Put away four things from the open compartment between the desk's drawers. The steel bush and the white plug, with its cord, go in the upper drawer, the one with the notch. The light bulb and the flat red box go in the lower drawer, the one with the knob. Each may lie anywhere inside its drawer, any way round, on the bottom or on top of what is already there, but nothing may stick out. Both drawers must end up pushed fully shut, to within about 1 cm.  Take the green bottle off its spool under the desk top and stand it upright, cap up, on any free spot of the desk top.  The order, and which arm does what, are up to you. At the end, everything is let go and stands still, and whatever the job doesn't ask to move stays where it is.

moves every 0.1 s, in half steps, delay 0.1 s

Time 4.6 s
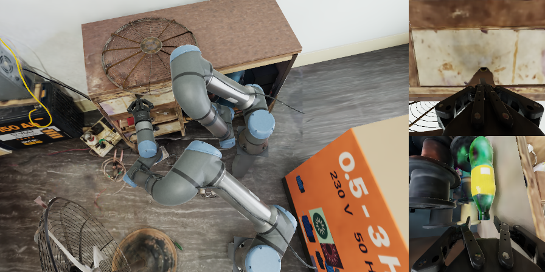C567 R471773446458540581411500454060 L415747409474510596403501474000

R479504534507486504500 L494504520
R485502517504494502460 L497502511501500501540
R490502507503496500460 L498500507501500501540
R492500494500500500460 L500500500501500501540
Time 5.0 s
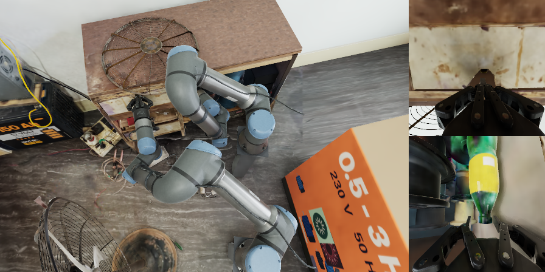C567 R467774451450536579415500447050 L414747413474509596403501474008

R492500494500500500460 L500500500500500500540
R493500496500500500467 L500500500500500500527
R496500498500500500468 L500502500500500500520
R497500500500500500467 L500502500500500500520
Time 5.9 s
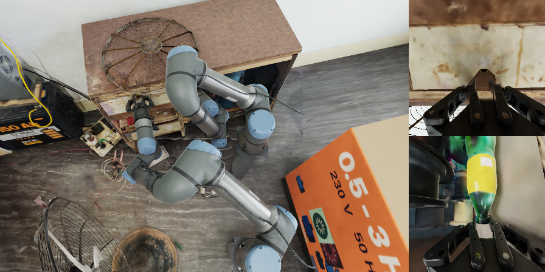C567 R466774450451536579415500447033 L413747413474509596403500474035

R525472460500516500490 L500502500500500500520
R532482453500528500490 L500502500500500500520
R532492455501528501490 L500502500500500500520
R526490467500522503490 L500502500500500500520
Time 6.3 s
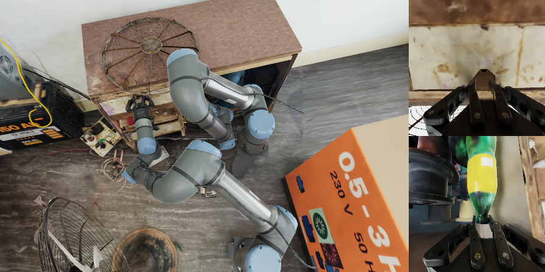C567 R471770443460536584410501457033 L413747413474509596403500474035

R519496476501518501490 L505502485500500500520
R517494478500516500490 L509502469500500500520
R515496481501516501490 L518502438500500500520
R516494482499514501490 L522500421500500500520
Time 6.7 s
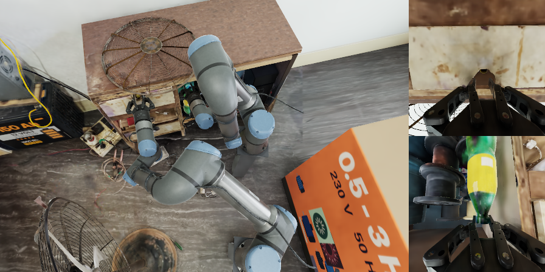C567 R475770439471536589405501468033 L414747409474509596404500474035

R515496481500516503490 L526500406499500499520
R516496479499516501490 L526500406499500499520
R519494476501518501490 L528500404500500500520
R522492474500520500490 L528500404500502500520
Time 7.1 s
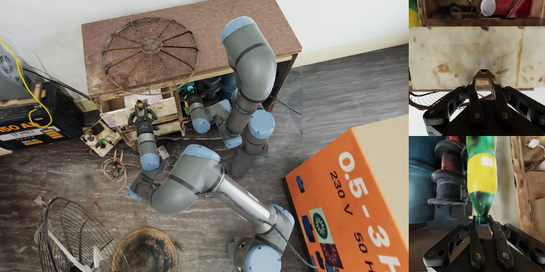C567 R478769435480536591402501478033 L419747392474509596404501473035

R529486464500524500490 L526500406500502500520
R535482455499530501490 L526500406500500500520
R547460436500532503490 L521500427500500500520
R555442422500534503490 L515498444500500500520
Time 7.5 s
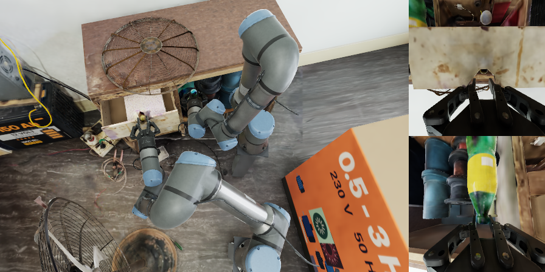C567 R484767429495536593400501495033 L424747376474509596403501474035

R555404422500526500490 L508498473500500500520
R552384433500520500490 L505498487500500500520
R542362463500508500490 L500498500500500500520
R534356484 L500498500500500500520
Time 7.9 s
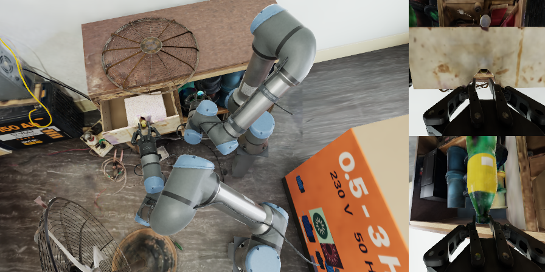C567 R494749416510535593401501511033 L425747370474509596403501474035

R527350505 L500498500500500500520
R525350506 L500498500500500500520
R525350509 L500498500500500500520
R524350508 L500498500500500500520
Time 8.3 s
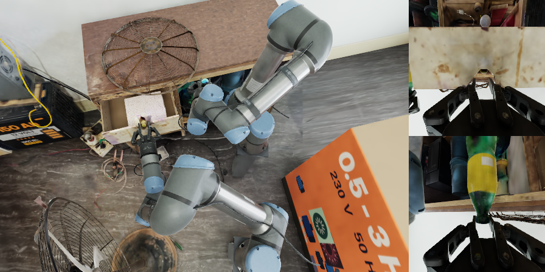C567 R499722416511535593401501511033 L425747370474509596403501474035

R524350510 L500498500500500500520
R525350512 L500498500500500500520
R527350516 L500498500501500501520
R526352519 L500498500501500501520
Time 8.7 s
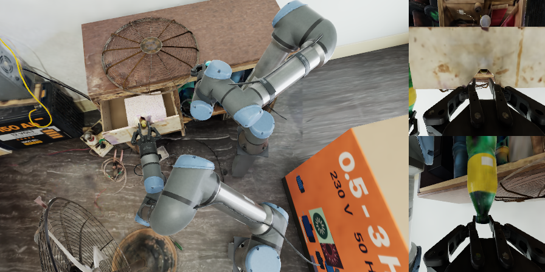C567 R504694418511535593401501511033 L425747370474510596403501474035

R526354525499504501490 L500498500501500501520
R528354529499506501490 L500498500500500500520
R524378566500512500490 L500498500500500500520
R519400595501516499490 L500498500500500500520
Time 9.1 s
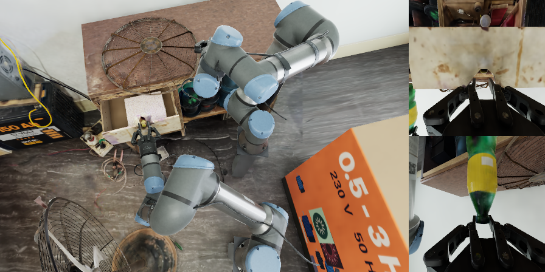C567 R509668423513536592401500514033 L425747370474509596404501474035

R513448632501520499490 L500498500500500500520
R505478642500522500490 L500500500500500500520
R503520622500518500490 L500500500500500500520
R501538593500514500490 L500500500500500500520
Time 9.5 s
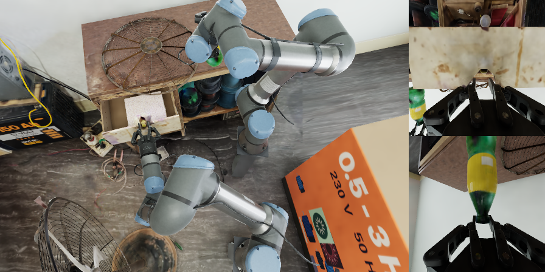C567 R511658445524536590403500526033 L425747370474509596404501474035

R500546544501506499490 L500500500500500500520
R501538521 L500500500500500500520
R500520500500500500530 L500500500500500500520
R500508500500500500530 L500500500500500500520
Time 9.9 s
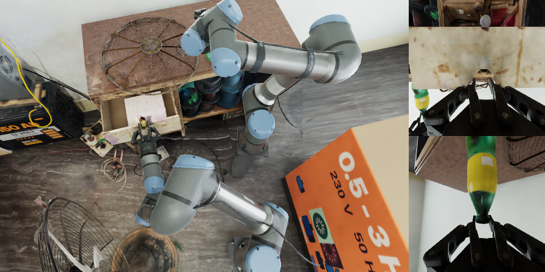C567 R511665454529536589405500531033 L425747370474509596404501474035

R500500500500500500530 L500500500500500500520
R500500500500500500520 L500500500500500500520
R499500499500500500508 L500500500500500500520
L500500500500500500520
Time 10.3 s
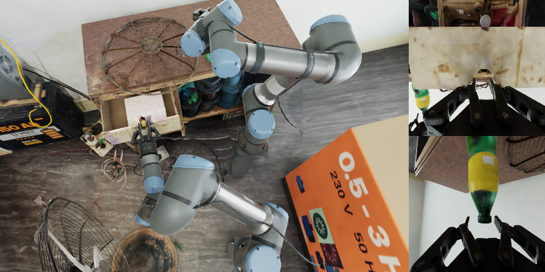C567 R511666454529536589405500531063 L425747370474509596404501474035

L500500500500500500520
L500500500500500500520
L500500500500500500520
R495492483 L500500500500500500495
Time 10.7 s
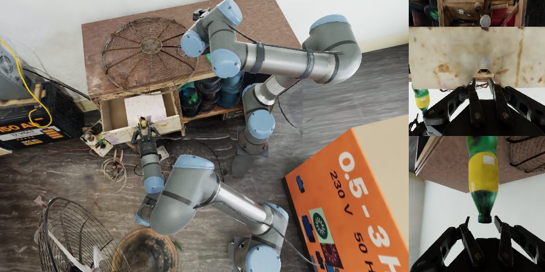C567 R511666454529536589405500531063 L425747370474509596404501474035

R489486466 L501498499500500500495
R477478430499498501500 L506500483500500500495
R471474406496496501500 L511500468
R466484378491492503512 L516518435497500500522
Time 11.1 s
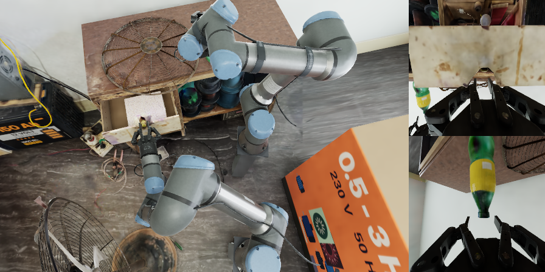C567 R508663446528536589405500530063 L426747369474509596403501474031

R466496366486488503512 L520530417496500498522
R466508363482484504520 L516580435489500497523
R469510369482482504510 L508618470485500495510
R478510402487486504512 L500650497480500494500
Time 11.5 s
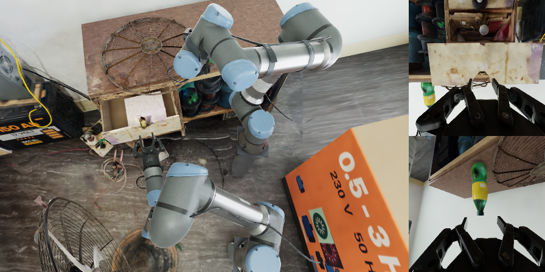C567 R502663422520545587402501522080 L429754357474513596403500474053

R483508430491490503500 L500652503482500493500
R494502470 L498652513482500493500
R496502487 L497650523483500494500
L495646538485500495500
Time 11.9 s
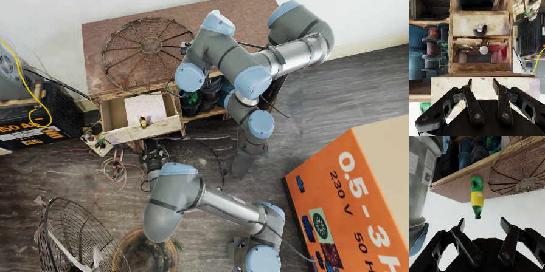C567 R499664410514550586401500516088 L428781358475524594403500474054

L495642549487500495500
L490618573490500496500
L485598592490500496500
L479558611493500496500
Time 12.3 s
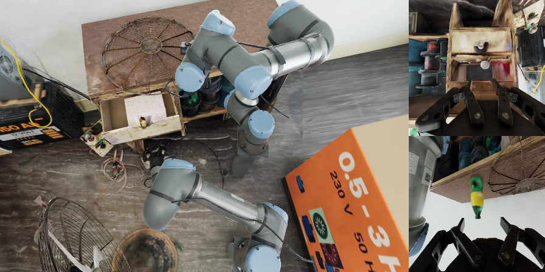C567 R499664410514550586401500516088 L427803369476532592403500474054

L478534616
L476508611
L478500604
L483498580
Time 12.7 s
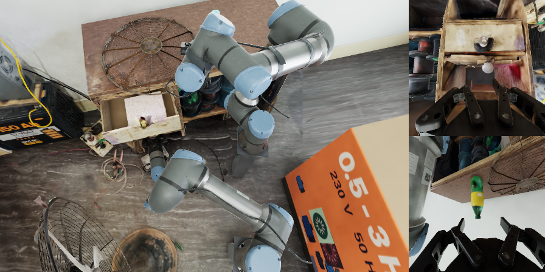C567 R499664410514550586401500516088 L422807390476534591403501474054

L487502559
L495508527
L498510510
L503512497
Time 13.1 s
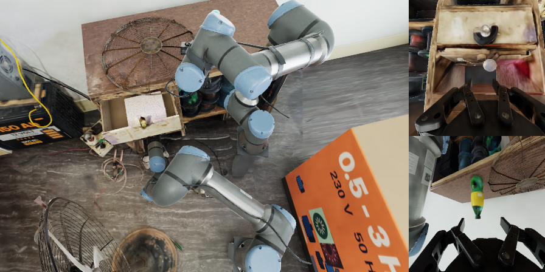C567 R499664410514550586401500516088 L420805400476534591403501474054

L503512497
L501508499
L501506499
hold
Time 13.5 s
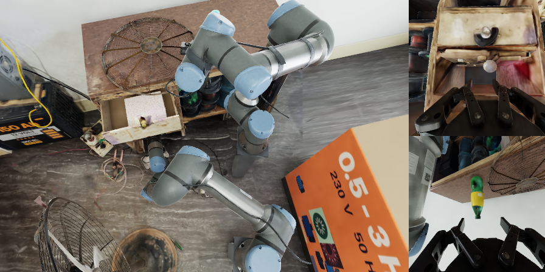C567 R499664410514550586401500516088 L420806400476534591403501474054

hold
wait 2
L496510510
L494520520
L486538538
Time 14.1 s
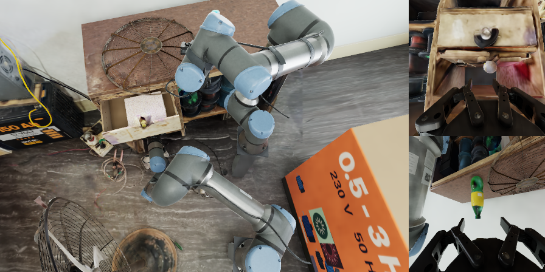C567 R499664410514550586401500516088 L420808400476534591403501474054

L485548548
L482556556
L482558556
L485550548
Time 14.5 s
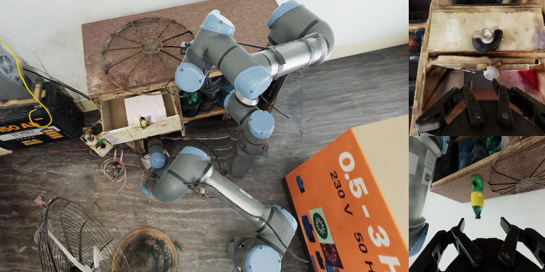C567 R499664410514550586401500516088 L417817409476534591403501474054

L488540539
L494528528
L494520522
L495510513499500501460
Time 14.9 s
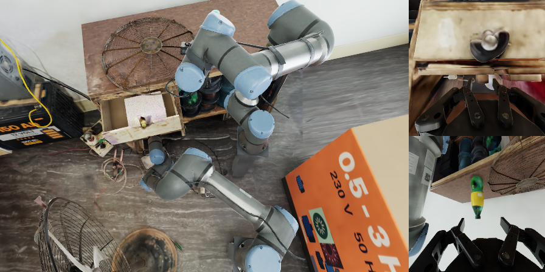C567 R499664410514550586401500516088 L415824415476534591403501474054

L498504507499500501460
L500500503500500500460
L501498501500500500464
L499498501500500500466
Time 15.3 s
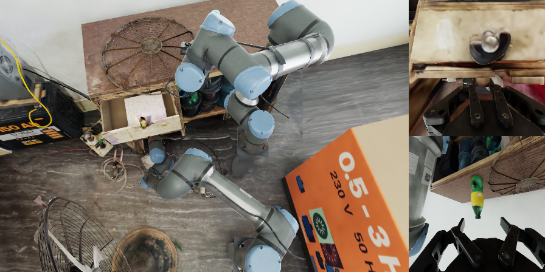C567 R499664410514550586401500516088 L414825416476535591403501474034

L500498500500500500466
L499498501500500500466
hold
hold
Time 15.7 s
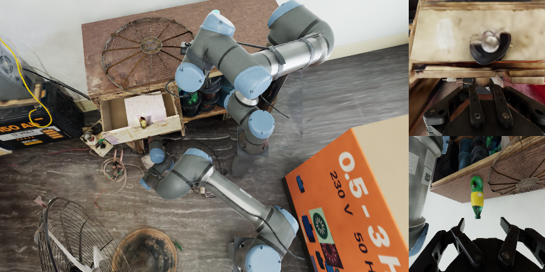C567 R499664410514550586401500516088 L414825416476535591403501474034

L503482492
L505466482
L515458441
L522460407
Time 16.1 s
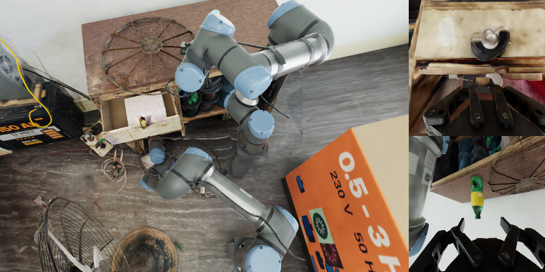C567 R499664410514550586401500516088 L415822414476535591403501474034

L535464375
L542462368
L554456365499500499490
L558448370497500500490
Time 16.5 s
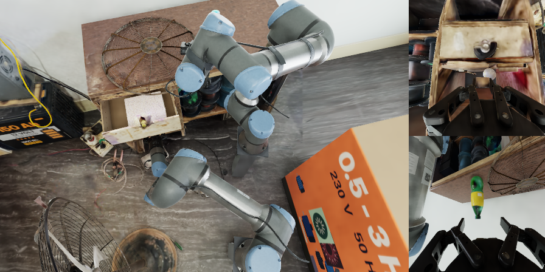C567 R499664410514550586401500516088 L422815392476535590403501474034

L563436378494500500490
L565430383494500500490
L563408401489500497490
L558394414486500497490
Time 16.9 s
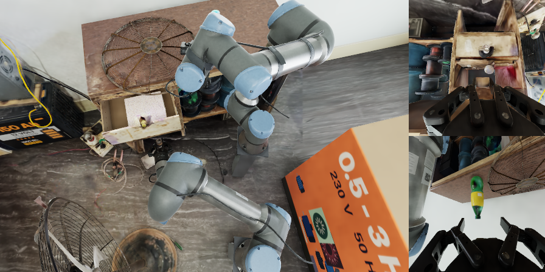C567 R499664410514550586401500516088 L434804370476539589403501474034

L546370447482500495490
L535362467479500495490
L526352492475500494490
L526352498472500494490
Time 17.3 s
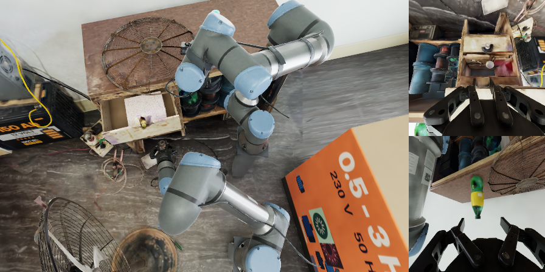C567 R499664410514550586401500516088 L442781361478550584404501474034

L524350505473500492490
L523350503475500494490
L518352513475500494490
L515352519475500494490
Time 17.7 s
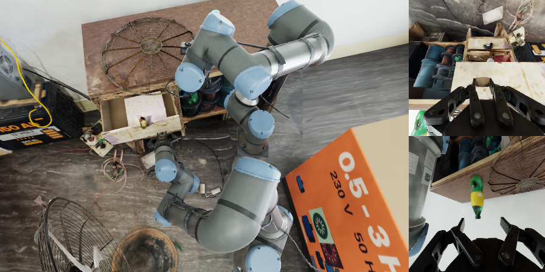C567 R499664410514550586401500516088 L446754361481565574404501473034

L500390564480500497490
L484426601487500498490
L472488621
L471520608
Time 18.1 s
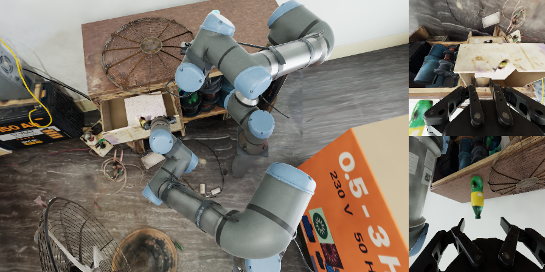C567 R499664410514550586401500516088 L446735374482573566404500473034

L475550590
L477550580
L480552569
L483550566
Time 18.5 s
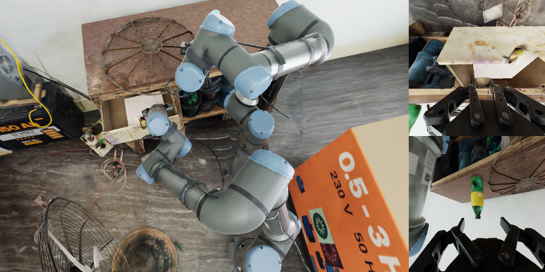C567 R499664410514550586401500516088 L441742390482573565404501473034

L488546551
L489542538
L492534521
L494530517
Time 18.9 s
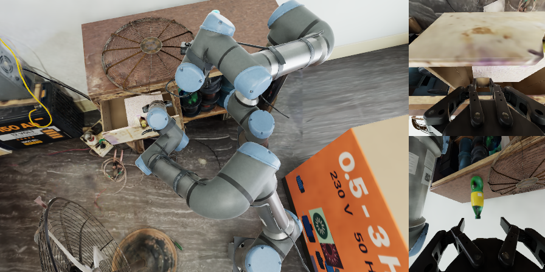C567 R499664410514550586401500516088 L439750399482573565404501473034

L497518508500500500516
L498508504500500500516
L499502501500500500516
L500502500500500500511
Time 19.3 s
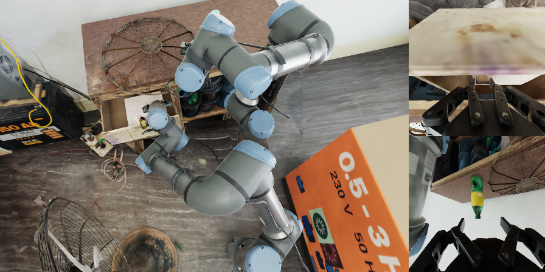C567 R499664410514550586401500516088 L438753400482573565404501473045

hold
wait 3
L503486492
L506468483
L512436458
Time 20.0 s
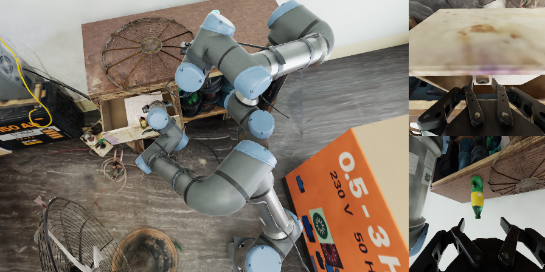C567 R499664410514550586401500516088 L438753400482574565404501473050

L514416439
L522412404
L527422386503500500500
L519458363510500502500
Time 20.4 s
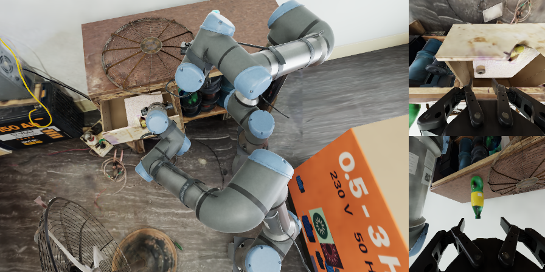C567 R499664410514550586401500516088 L442739387482574565404501473050

L507486357515500505500
L493544374524500508500
L491580398528500509500
L490624446531500509500
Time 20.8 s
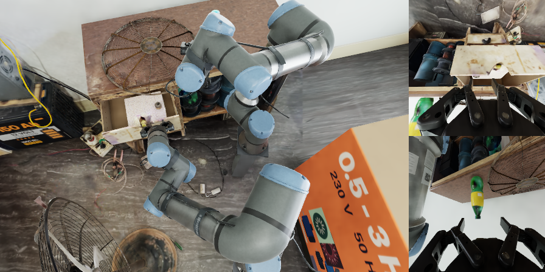C567 R499664410514550586401500516088 L443740363480565573404501473050

L495638477530500508500
L496650504528500506505
L494650503528500506505
L495650513525502506506
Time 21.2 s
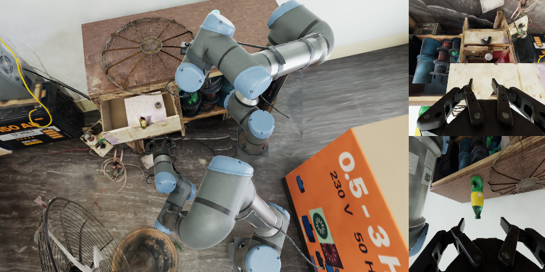C567 R499664410514550586401500516088 L442765359477549584404501474053

L498648521524504505500
L502644540521508505500
L505640551518512505500
L504620579514512503500
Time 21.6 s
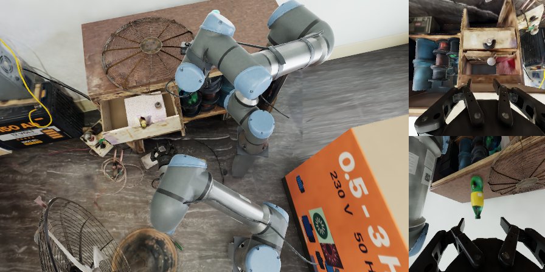C567 R499664410514550586401500516088 L441788362478537590403501476056

L502602598511512503500
L496560620507508502500
L492530624504506502500
L489496627
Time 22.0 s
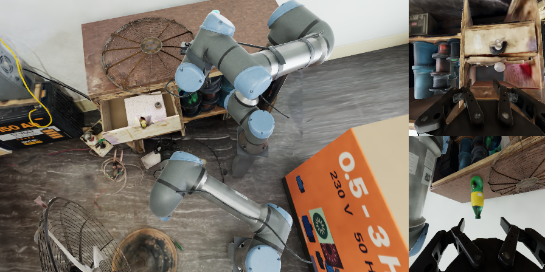C567 R499664410514550586401500516088 L441808382484529594401501483056

L488488620
L489484593
L493490568
L496496531
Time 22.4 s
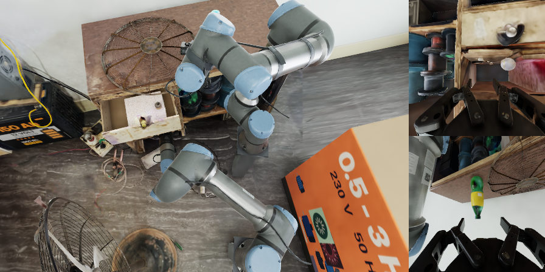C567 R499664410514550586401500516088 L440806402485528595401501484056

L497498514
L499500501
hold
L497512511500498500500
L495526521500496500500
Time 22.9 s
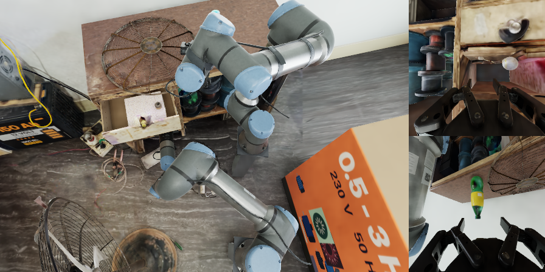C567 R499664410514550586401500516088 L439806405485528595401501484056

L492548541500492500500
L490560551500490500500
L489568561500488500500
L490568559500488500500
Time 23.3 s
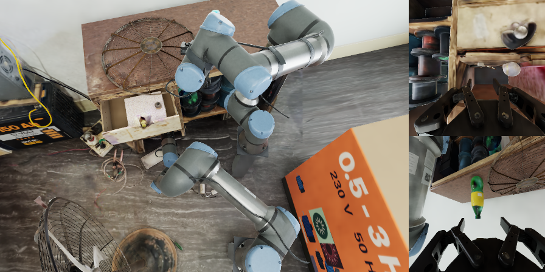C567 R499664410514550586401500516088 L438813411481528594402501480056

L490554556500492500500
L490540554500494500500
L489520544
L491512537
